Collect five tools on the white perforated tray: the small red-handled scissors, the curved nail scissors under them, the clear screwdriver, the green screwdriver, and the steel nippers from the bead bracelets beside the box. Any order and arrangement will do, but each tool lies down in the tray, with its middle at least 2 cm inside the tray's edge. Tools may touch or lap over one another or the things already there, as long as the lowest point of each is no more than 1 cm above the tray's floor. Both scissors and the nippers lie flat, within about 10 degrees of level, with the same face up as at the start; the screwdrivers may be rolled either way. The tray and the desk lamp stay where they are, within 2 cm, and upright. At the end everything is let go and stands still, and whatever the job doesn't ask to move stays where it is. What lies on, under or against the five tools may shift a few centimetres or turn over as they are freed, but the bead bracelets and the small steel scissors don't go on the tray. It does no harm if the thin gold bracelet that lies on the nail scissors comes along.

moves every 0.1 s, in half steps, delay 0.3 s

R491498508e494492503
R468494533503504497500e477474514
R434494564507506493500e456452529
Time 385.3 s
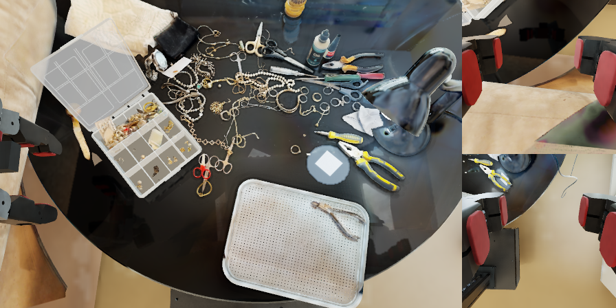C573 R648585259497595531600503500106e685527191 L417654283500600504502504400106e380592249

R398500587509504492500e433438545
R362518599509500492500e410432562
R331544598507494493500e391436574
R306572584504490496500e375446584
R289600558501486499500e367462586
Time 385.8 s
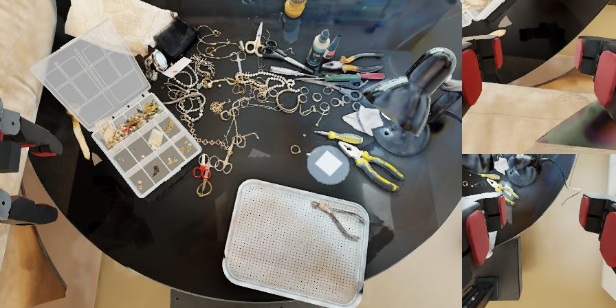C573 R630586273503594535600498498106e674517199 L417654283500600504502504400106e380592249

R287620524496482501500e368482585
R304630489491480503500e374498577
R334622465490482504500e393508559
R375598459491486505500e419512542
R427558473496492504500e456510523
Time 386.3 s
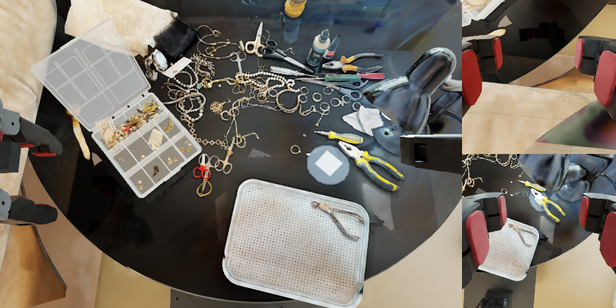C573 R578610287499594535599497511106e643507219 L417654283500600504502504400106e380592249

R475520491e480504508
R494500503
R500496506
R503496506
R503496506
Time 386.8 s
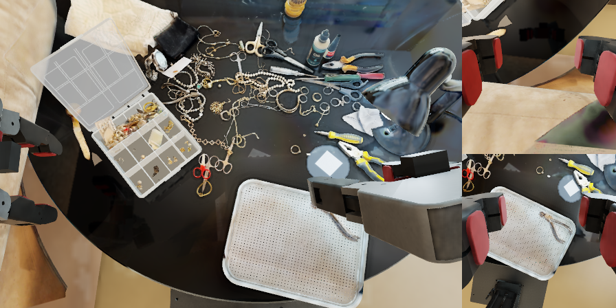C573 R555629279494596529598500520106e627509228 L417654283500600504502504400106e380592249

R500496506
R500498503
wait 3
L511502503499504499500e506500503
L538508511496514496500e521504513
L575518517495526491500e541506525
L607524522493538490500e560508534
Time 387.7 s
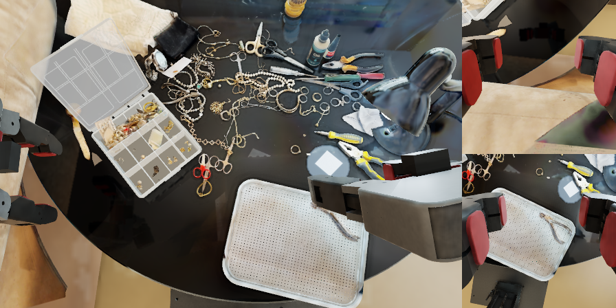C573 R555628279494595529598500520106e627509228 L417654283500600503502503400106e381592250

L627528525493546490500e577506540
L644530523495552489500e590504539
L647530520495556489500e597500535
L645532516497556491500e604496530
L634530513500554494500e599494522
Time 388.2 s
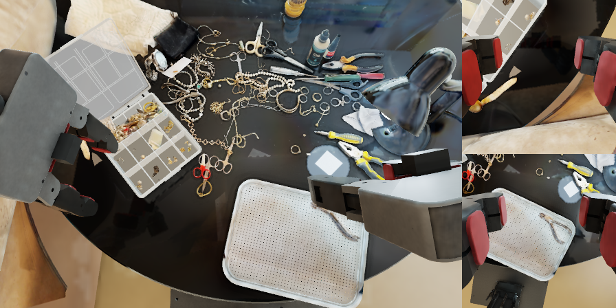C573 R555628279494595529598500520106e627509228 L442660288508600496470499405106e395593257

L620524507502550496500e593490516
L599520502503542497500e578490509
L572516503503532497500e556492504
L544510502501518499500e534496501
L517504500500506500500e514498500
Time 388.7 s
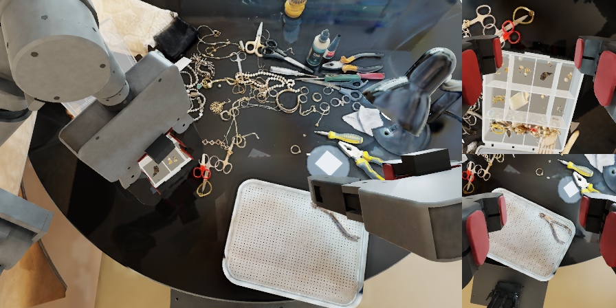C573 R555628279494595529598500520106e627509228 L474667291511599490431500427106e418592264

hold
hold
hold
hold
L501510501503500500467
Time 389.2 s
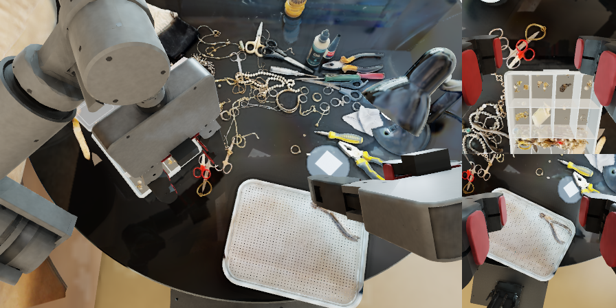C573 R555628279494595529598500520106e627509228 L484669292510599490421501439106e427590264

L504522504503500500467
L507524504501500501507
L507524504501500501460
L507524504501500501460
L504522504501500501505
L506520503501500501479e511520495
L506520503e513520493
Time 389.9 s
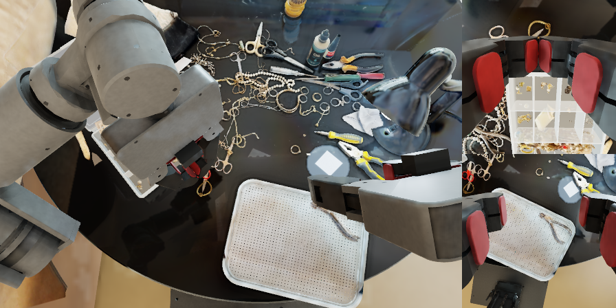C573 R555628279494595529598500520106e627509228 L485674293509599492421502439025e427593264

L504518502
L501516501501502501485
L501516501501502501485
L503514500
L500512500
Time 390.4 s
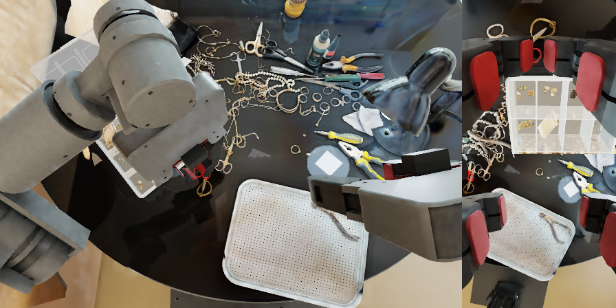C573 R555628279494595529598500520106e627509228 L486679294508599493421502439011e429597263

L500510500
L501510501
L501510501
L500508500
L501506499
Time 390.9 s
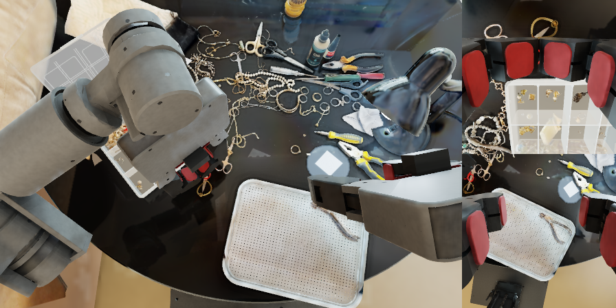C573 R555628279494595529598500520106e627509228 L487682294507599493420502440001e430598262

L500506500
L500506500
L500506500
L500506500
L500504500
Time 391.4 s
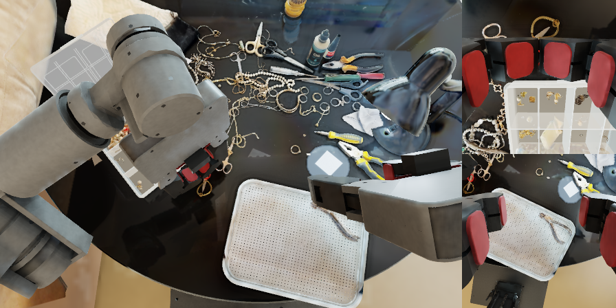C573 R555628279494595529598500520106e627509228 L487684294507599493420502440001e430599262

L501504501
L501506501
L501506499e502512496
L500504500
L500504500
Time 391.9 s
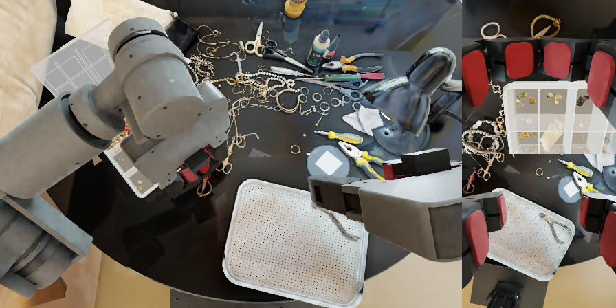C573 R555628279494595529598500520106e627509228 L487686294507599493420502440001e430600262

L500506500
L500506500
hold
hold
hold
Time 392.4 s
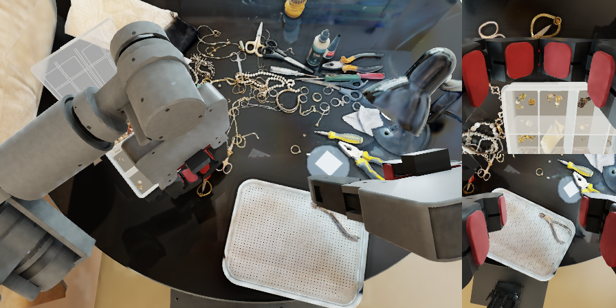C573 R555628279494595529598500520106e627509228 L487687294507600493420502440001e430601261

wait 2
L501502501
hold
L504502502
L506502503
L503502503
L503502503
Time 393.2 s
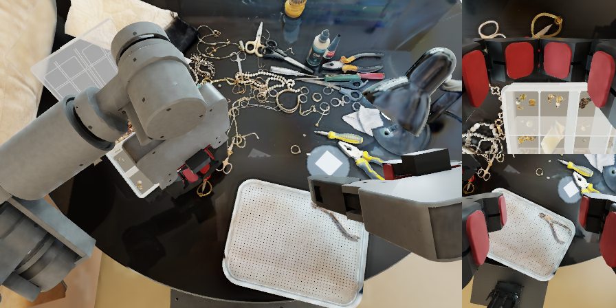C573 R555628279494595529598500520106e627509228 L487688294507600493420502439001e430601261

L504502504
L504502504
L503502503
L504502502
L506502503
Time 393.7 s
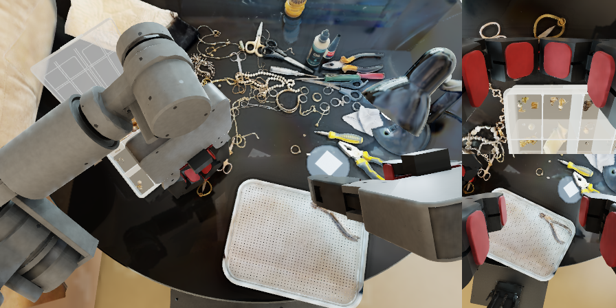C573 R555628279494595529598500520106e627509228 L488689295507599493420501439001e431601261

L504504504
L503504503
L503502503
L503502503
L501504501
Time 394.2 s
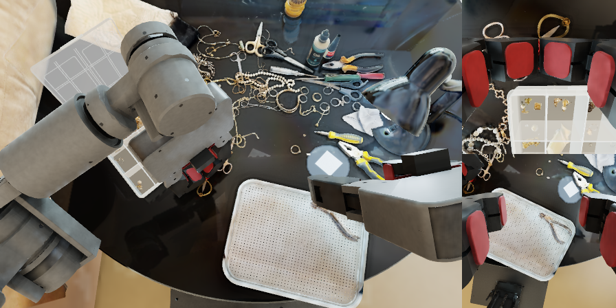C573 R555628279494595529598500520106e627509228 L489689295507599493420501439001e432601261

L500506500
hold
L500504500
L500504500
L501504501
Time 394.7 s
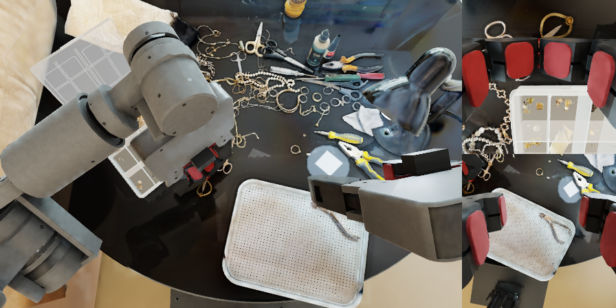C573 R555628279494595529598500520106e627509228 L489690296507599493420502440001e433601261

L501504501
L500500500
L500500500
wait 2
L489500494
L479500487
L482502490
L483502488
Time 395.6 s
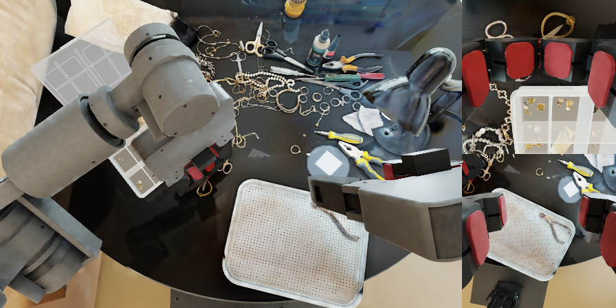C573 R555628279494595529598500520106e627509228 L489690296508600494420502440001e432601261

L479500484
L483500488
L485502487
L482500481
L485500484
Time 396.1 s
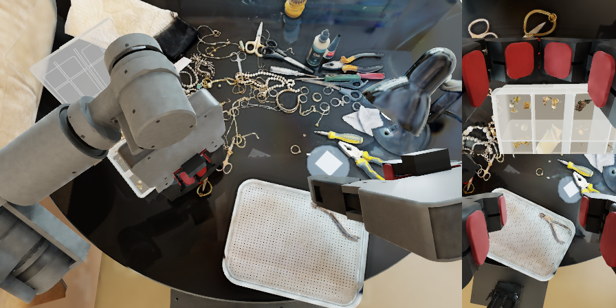C573 R555628279494595529598500520106e627509228 L485690293508600494420502440001e427605260

L486502483500498500500
L485502478501496501500
L488502484
L489500483e500522489
L488500476501496501500e500528486
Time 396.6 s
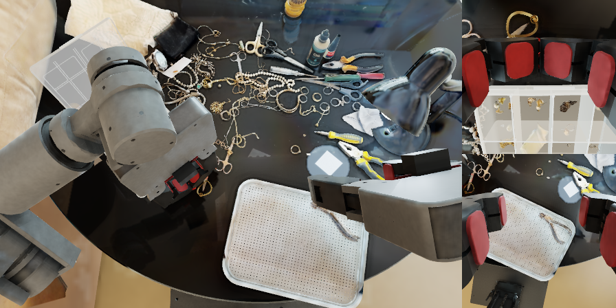C573 R555628279494595529598500520106e627509228 L481690289508600494421503439001e423608259

L490502484
L496502482501496501500
L493500476503494503500
L492502480503494503500
L496502482503494503500
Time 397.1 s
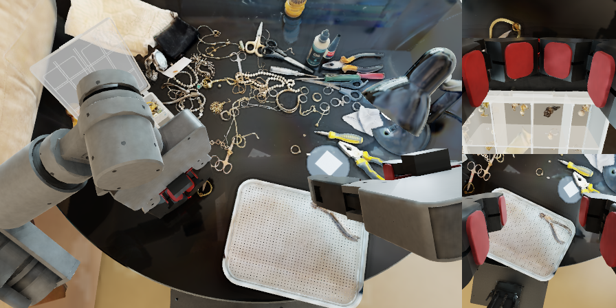C573 R555628279494595529598500520106e627509228 L478690284507600495422502437001e422613256

L496500479503492503500
L496500479503492503500
L499502482501492501500e513516490
L500502483500492503500
L500500483500492503500
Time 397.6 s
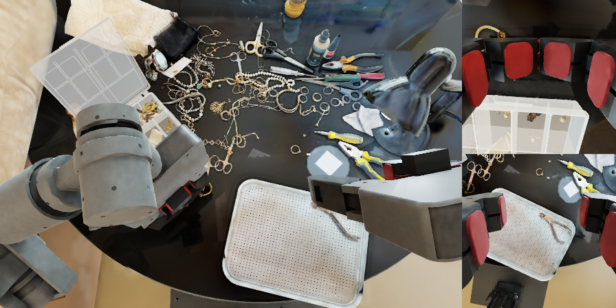C573 R555628279494595529598500520106e627509228 L477690278504600498426502432001e422617254

L500500486501494501500
L500500489501494501500
L502500487501494501500
L502502487501494501500
L500502489500494500500e496498501
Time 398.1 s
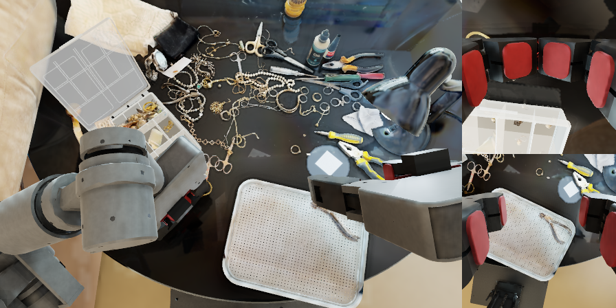C573 R555628279494595529598500520106e627509228 L476690274503600499431501428001e424620253

L500500492500494500500e494496503
L502500493
L500500494
L500500494500496500500
L502500493
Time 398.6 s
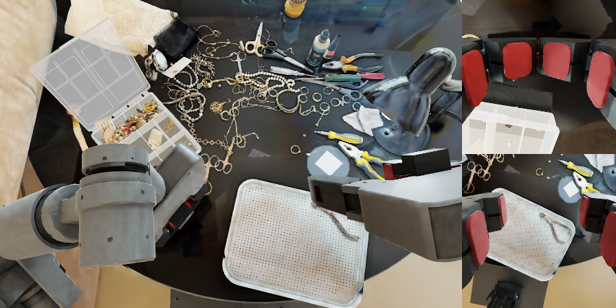C573 R555628279494595529598500520106e627509228 L477691272502600500435502424001e424621252

L500500494501496501500
L502500496
L502502496500496500500
L502502496
L502500496499496501500e497492506
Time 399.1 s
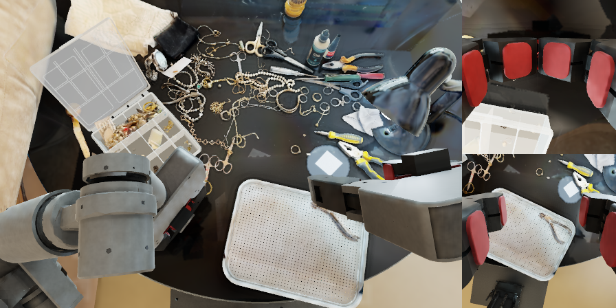C573 R555628279494595529598500520106e627509228 L477691270501600501437502422001e424621252

L502500493e497492506
L503500494500498500500
L502500496501496501500
L500500494
L500500494500498500500
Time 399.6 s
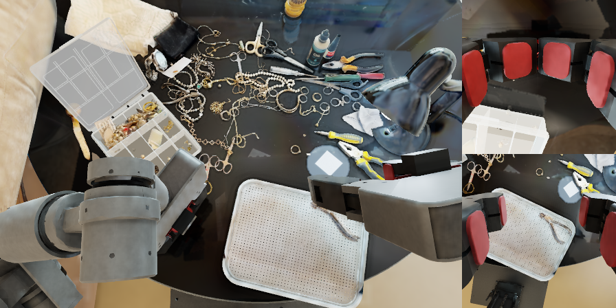C573 R555628279494595529598500520106e627509228 L477691269501600501439501421001e425621252

L502500496500496500500
L501500499500452500500
L500500500500408500500
L500500500500394500500e514512489
L500502500500394500500e509506495
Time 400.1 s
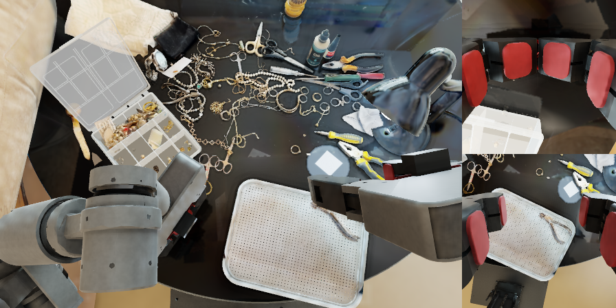C573 R555628279494595529598500520106e627509228 L477691268500600501442501419001e425621252

L501500499500394500500
L500500500500394500500
L500502500500394500500e517510489
L500500500500394500500e511506495
L500500500500396500500
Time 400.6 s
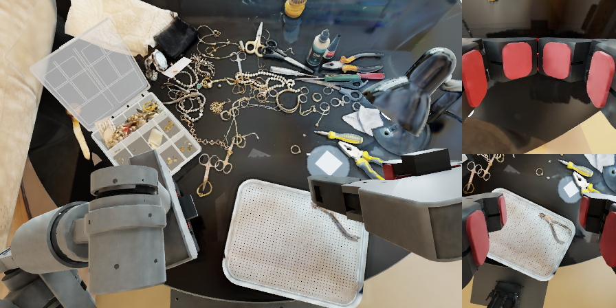C573 R555628279494595529598500520106e627509228 L478691267500600501541501409001e432626248

L500500500500396500500
L501500499500394500500
L501500499500394500500e521506488
L500500500500440500500e499498501
L500500500500488500500
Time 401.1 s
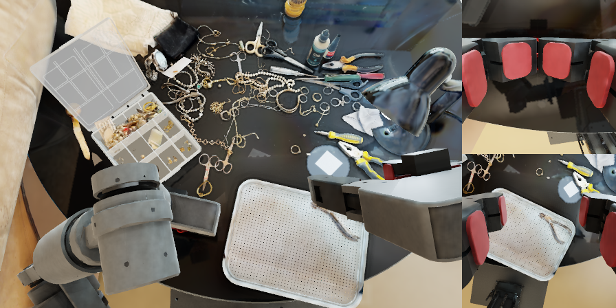C573 R555628279494595529598500520106e627509228 L478691268500600501599500485001e439630243

hold
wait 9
L500490500
L500480500
L498466513500500500532
L499456528500500500532e485454545
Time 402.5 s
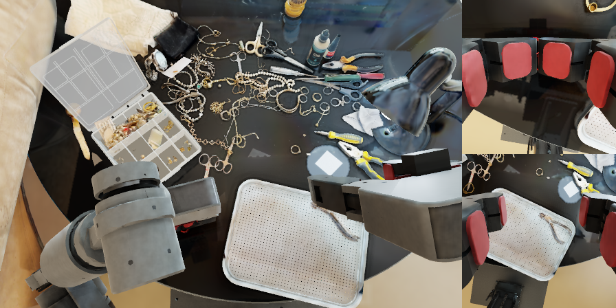C573 R555628279494595529598500520106e627509228 L478691267500600500598500522001e441631241

L505442540500500500540e490438551
L508432543500500500540
L516416548501500499540
L526408550501500499538
L516446531500500500525e498432532
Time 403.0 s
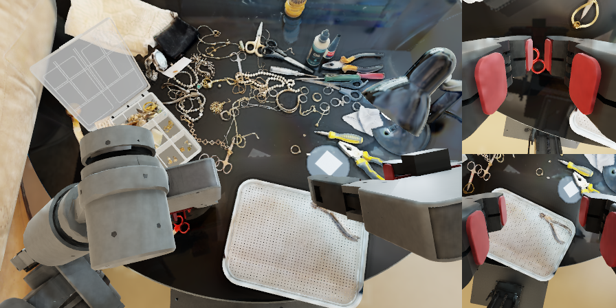C573 R555628279494595529598500520106e627509228 L478680273500600499598500521056e440620250

L505484509500500500506e483472517
hold
hold
hold
hold
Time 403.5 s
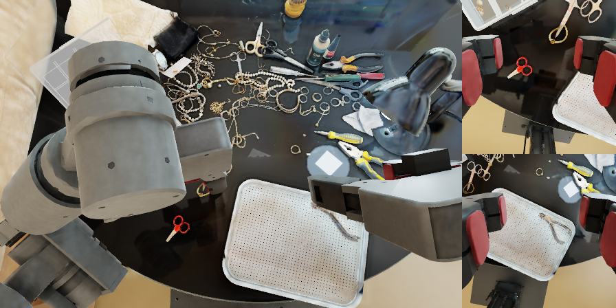C573 R555628279494595529598500520106e627509228 L482666281500600500598500521106e442605258

hold
L507502513504504499500e497502500
L523502547517512495500e489502503
L546498586533524491500e476502504
L567488610543538490500e467502506
L578478616548548492500e465502506
L588468604550550494500e463502505
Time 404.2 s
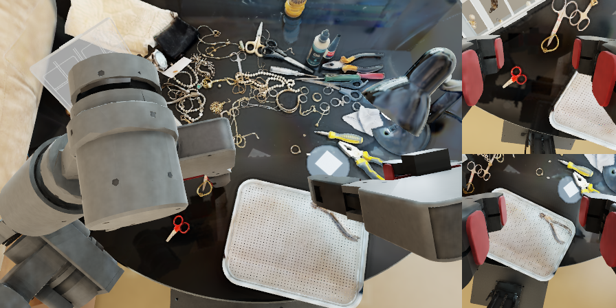C573 R555628279494595529598500520106e627509228 L486666288503600509599496514106e440605258

L589460578545548495500e467504504
L575464550535542496500e473504501
L546478525521526499500e482502501
L520492509508510500500e494500500
L504498502
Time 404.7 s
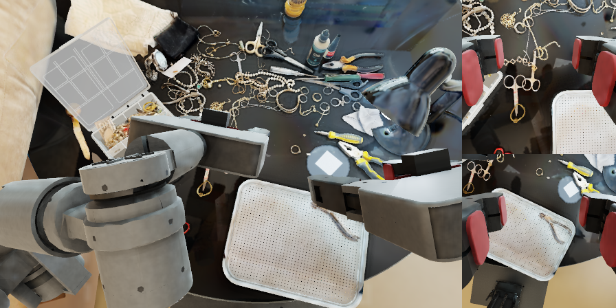C573 R555628279494595529598500520106e627509228 L507658312521587544595493469106e432606260

hold
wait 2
L507504507503504497500e493512496
L526512525511514492500e478544483
L542516543521524488500e463574464
L544510552531528486500e452590447
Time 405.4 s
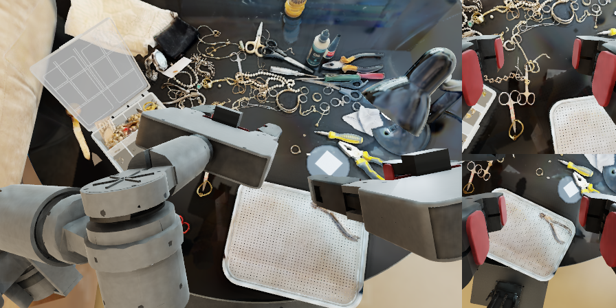C573 R555628279494595529598500520106e627509228 L511656314525584547592495461106e430606260

L534500547538528491500e449588438
L518498533534522495500e456574440
L507496519523514498500e474546458
L503500506508506500500e489518483
hold
